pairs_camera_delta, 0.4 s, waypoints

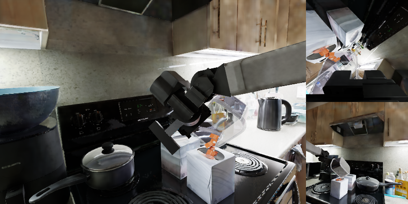R 150 23 493, 26 21 94, -64 -69 33, 5. Camera 372, -5 -99 -15

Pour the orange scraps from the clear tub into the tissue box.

position x=+4 y=-12 z=-6 rotation rx=+2.2 ry=+1.1 rz=-0.7 grip=-5
